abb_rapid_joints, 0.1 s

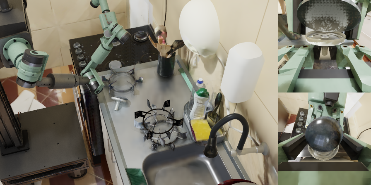R joints 151 -103 -70 -90 29 124 -63, 477 -28 132, 14 65 -75, 98 3 21, 74. L joints 3 56 19 -93 -22 -17 -57, 481 -37 103, 0 -92 -39, -100 2 -5, 20. Camera 147 -1614 1430, 20 65 -74, 96 -29 0
T_ROB_R: MoveAbsJ [150.9,-103.1,-69.8,-90.4,28.8,124.1,-62.9], vmax, fine, tool0;
T_ROB_R: g_MoveTo 73.7;
T_ROB_L: MoveAbsJ [3.0,55.6,18.9,-93.4,-22.0,-16.8,-56.7], vmax, fine, tool0;
T_ROB_L: g_MoveTo 19.5;

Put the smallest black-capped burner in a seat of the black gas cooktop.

T_ROB_R: MoveAbsJ [151.4,-102.7,-69.5,-90.9,29.1,125.3,-62.5], vmax, fine, tool0;
T_ROB_R: g_MoveTo 75.4;
T_ROB_L: MoveAbsJ [3.0,55.6,18.9,-93.4,-22.0,-16.6,-56.6], vmax, fine, tool0;
T_ROB_L: g_MoveTo 0.0;
